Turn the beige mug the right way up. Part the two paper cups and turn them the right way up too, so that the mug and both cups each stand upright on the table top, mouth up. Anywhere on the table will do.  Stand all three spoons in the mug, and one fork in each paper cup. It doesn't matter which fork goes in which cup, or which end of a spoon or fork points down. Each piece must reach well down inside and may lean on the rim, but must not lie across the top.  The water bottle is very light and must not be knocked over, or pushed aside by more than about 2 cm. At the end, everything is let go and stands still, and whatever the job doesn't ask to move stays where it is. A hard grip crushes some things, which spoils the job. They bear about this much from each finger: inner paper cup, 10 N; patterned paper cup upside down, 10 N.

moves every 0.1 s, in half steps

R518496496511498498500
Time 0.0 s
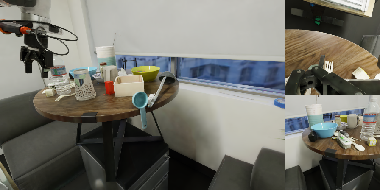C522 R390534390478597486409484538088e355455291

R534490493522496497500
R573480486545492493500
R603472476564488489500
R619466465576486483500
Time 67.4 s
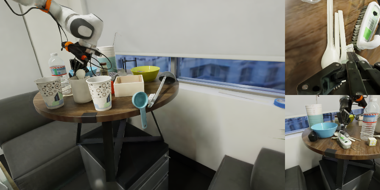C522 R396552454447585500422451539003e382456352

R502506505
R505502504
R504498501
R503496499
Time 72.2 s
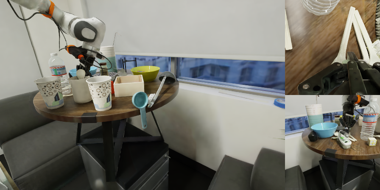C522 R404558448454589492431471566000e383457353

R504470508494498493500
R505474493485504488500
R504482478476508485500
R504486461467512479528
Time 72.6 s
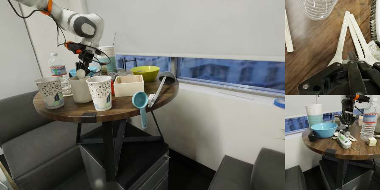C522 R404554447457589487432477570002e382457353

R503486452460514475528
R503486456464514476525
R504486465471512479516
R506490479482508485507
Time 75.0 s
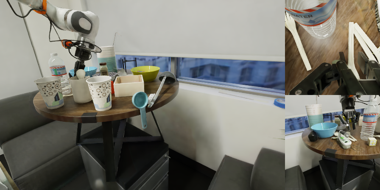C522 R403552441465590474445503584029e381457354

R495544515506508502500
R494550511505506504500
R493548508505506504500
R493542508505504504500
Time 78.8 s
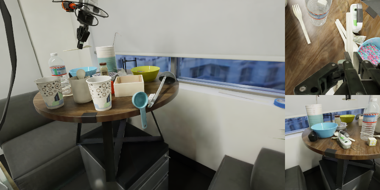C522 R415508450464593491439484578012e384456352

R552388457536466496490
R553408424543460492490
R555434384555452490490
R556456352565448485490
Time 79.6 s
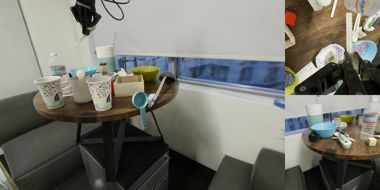C522 R436496421474591533408466521012e372449313

R472564362581440459490
R461568379578444456490
R455562403568452459490
R455552420561460462490
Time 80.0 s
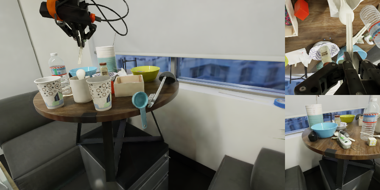C522 R435507404479580557402484486012e361456286

R462532441547468470490
R470518459539476476490
R481500476525484484490e489548432
R489488490516490491490
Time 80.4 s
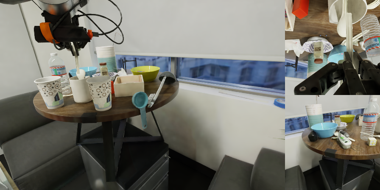C522 R431513398480572567403497474012e356464273

R495482496510494495490
R500480500506496496490
R503482499
R505482498
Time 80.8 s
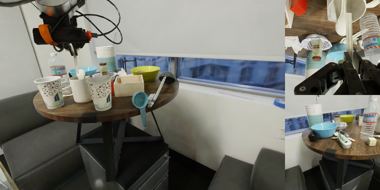C522 R430513398480570569404499472012e356466270

R505482498
R506486496
R506490496
R505494498
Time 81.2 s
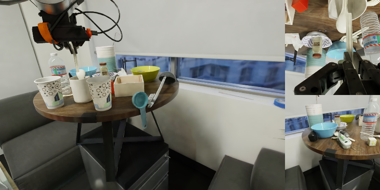C522 R430511398480569570404501472012e356467269

hold
hold
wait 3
R500522500
R500540500
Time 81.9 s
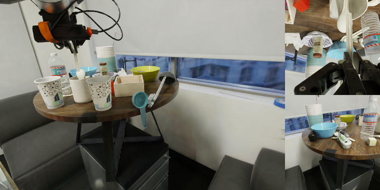C522 R431511398480569570404501472012e357467269

R500574500
R500604500
R501616503
R499614502
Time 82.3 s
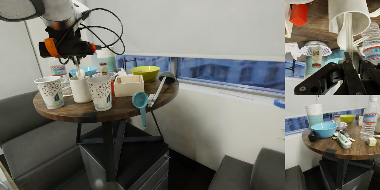C522 R431523397479570568404499471012e358466270

R499596504
R499578504
R499560504
R500548506
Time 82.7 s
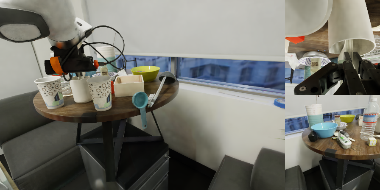C522 R431534397479571567404499471012e361465271

R500532506505502498516
R500522506504502499516
R500514506504502499516
R500510506505504498507
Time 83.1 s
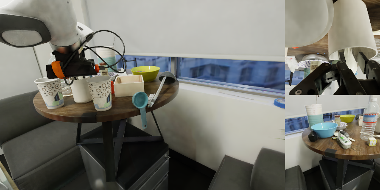C522 R431537397478571567404499471028e362465271

R500508506505504498500
R500508506505504498500
R497506503
R497504501
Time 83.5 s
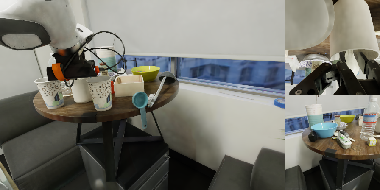C522 R431537398480570568404500472028e362465271

hold
hold
R499496497
R499496497
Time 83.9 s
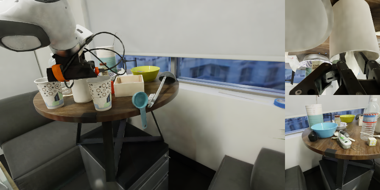C522 R431538398480570569404500472028e362465271

R499496497
R499498497
hold
hold
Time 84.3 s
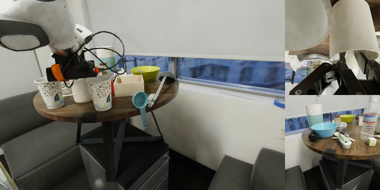C522 R431538398480570569404500472028e361465271

hold
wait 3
R501480492
R504462484
R507420470
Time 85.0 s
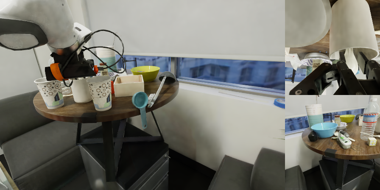C522 R431536397481569570404501472028e360465271

R510386461
R536378490488502517475
R558388523476504530475
R543426573463506542478
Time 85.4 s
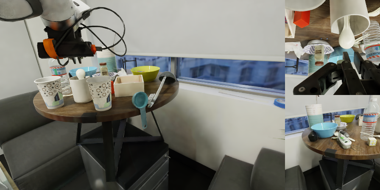C522 R434518395478568570403495474010e358465272

R523464619452506549488
R489496653445506552500
R465512670440506553500
R451520669437508549500
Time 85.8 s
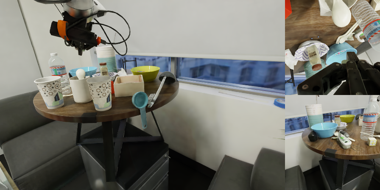C522 R429514413462573557408466481002e371455290

R444520665438510548500
R441534649437510545498
R439548637437512543498
R435574619436512541498
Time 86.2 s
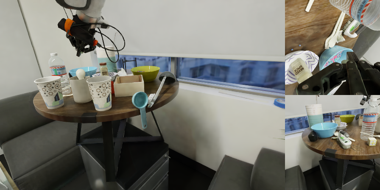C522 R417519434446575539418443497002e378449315

R432594605435510538498
R429610589435510534498
R429618578436508530498
R438610565444508524498
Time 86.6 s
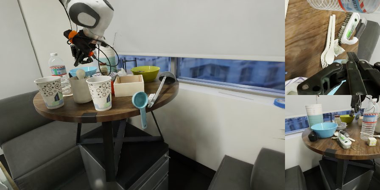C522 R405534445435572522430431518002e381451337

R447600553453506519498
R458586540465504513498
R466574528473502509498
R473556520481502506498
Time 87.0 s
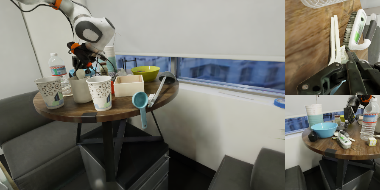C522 R398547450430570514435429529002e382455350

R479546516486500503498
R487528512489500502498
R491518512490500498498
R497510509492500499498
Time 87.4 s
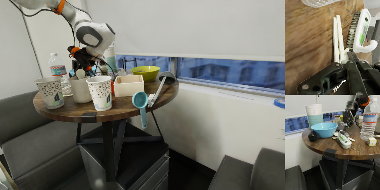C522 R397551451429569512437429531002e382456353

R497508509492500499498
R498508510492500499498
R498508510492500499498
R498508510492500499498
R498506506494500498498
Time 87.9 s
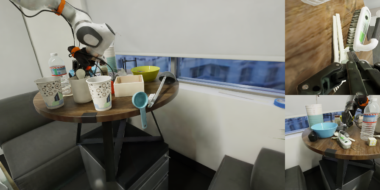C522 R396552452429570511436430533002e382457354

R499504502
hold
R504498495
R505496493
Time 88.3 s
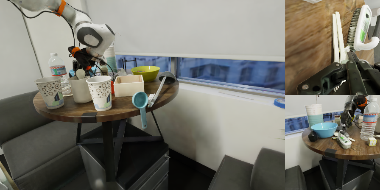C522 R396552453429570510436431533002e382457355

R503498492
R500500494
R498500495
R497500497
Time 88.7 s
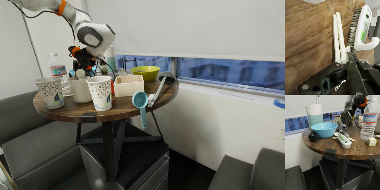C522 R397552452429570510436431534002e382457355

R497500497
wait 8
R499504497
R496512499
R494518498
R492524499
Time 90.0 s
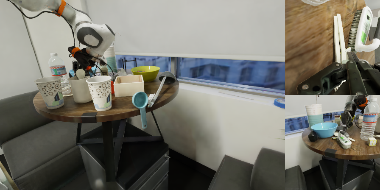C522 R396553452429570509436431534002e382457355

R493526502
R493526506
R494524511
R493524514
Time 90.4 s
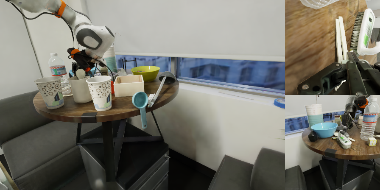C522 R395554451429570508437431535002e382457355

R492524516
R491526518
R493526519
R495526519
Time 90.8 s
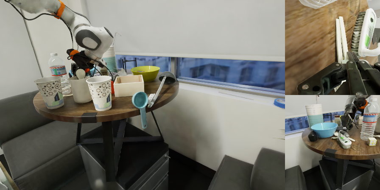C522 R394556451429570508436431535002e381457355

R498526516
R500526517
R505524515
R510522514503502497498
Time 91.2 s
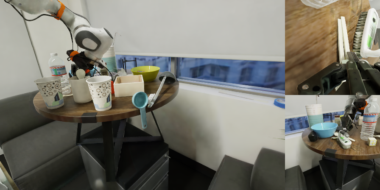C522 R394557451429570508436432535002e381457355

R516520510501502496498
R521518508500504494498
R526518503499506491498
R532516501495506490498
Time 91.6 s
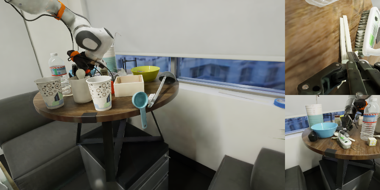C522 R395557451430571508435432535002e381457355

R532516501494508487498
R530516498491508484498
R525516503494506487498
R518516504495506490498
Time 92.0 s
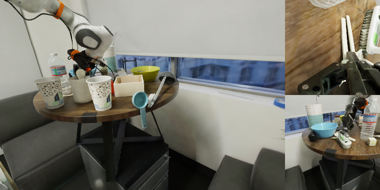C522 R398557450433574507433436538002e381457355

R512516507498504493498
R510514508498504495498
R510514508498504495498
R510514508498504495498
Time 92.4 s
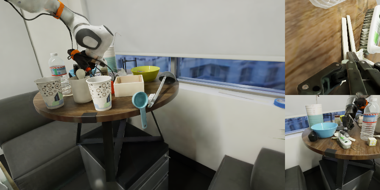C522 R398557450434575507433437539002e381457354

R510514508499502496498
R508514507
R509514505
R509514505
R504500506498502493498
R502484505496502488498
R494484511494500481498
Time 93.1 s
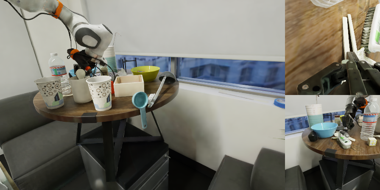C522 R399557450437577507431440541002e381457354

R485482518493498478498
R477486521492496480498
R477494521492496480498
R485502518493498485498
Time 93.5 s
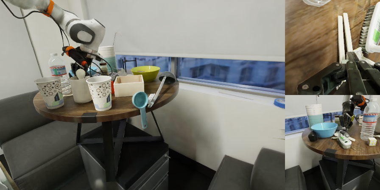C522 R397556451445583503425449542002e379456353

R491508514495498490498
R497510509
R502512507
R502514505
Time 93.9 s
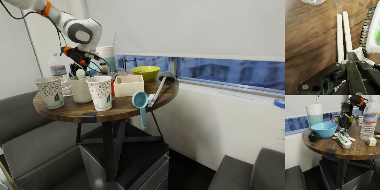C522 R396557452449586501422453542002e378456353

R502516505
R505518504497502501498
R508518503499504502498
R517516500494512498498
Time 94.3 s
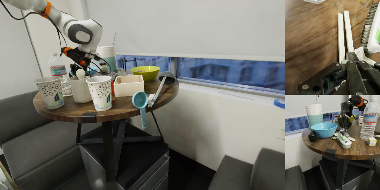C522 R396558453449586501422454543002e378456353

R529518498491518497498
R536518494488524493498
R544518490486526493498
R543518486484526492498
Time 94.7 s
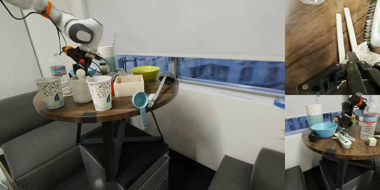C522 R399558452451587502427457553002e378456353

R543518482481526493498
R539518480479526492498
R538520478479524492498
R536518477477524494498
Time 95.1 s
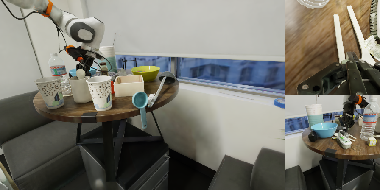C522 R403558451453589501433464564002e378456352

R536518477477524494498
R536518477476522496498
R532518476478520496498
R524514481482514498498
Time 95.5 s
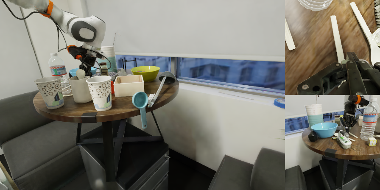C522 R408558448457590500441472576002e379456352

R513510488487508500498
R507498494489502502498
R501486498490500503498
R499474502492498504498
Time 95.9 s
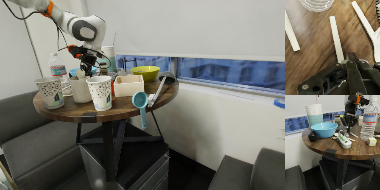C522 R409558448458591498443475578002e379456352

R498464506494498504498
R496466499485506501498
R496470488475512497498
R495474479465520496526
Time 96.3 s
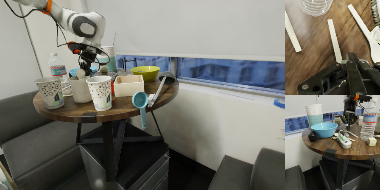C522 R409554447459591495445480581004e379456352

R492476476458524493526
R493480478462522494522
R497486486467518497513
R498492493477510498500
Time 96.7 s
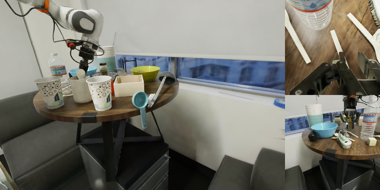C522 R408551444461591485455495589028e378456353

R501496496485504501500
R500498500489500502500
R500498500490500503500
R499498502493500502500
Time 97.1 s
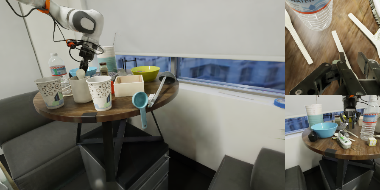C522 R409551443461591483456498590028e378456354

R499496502493498502500
R499498502495498502500
hold
hold
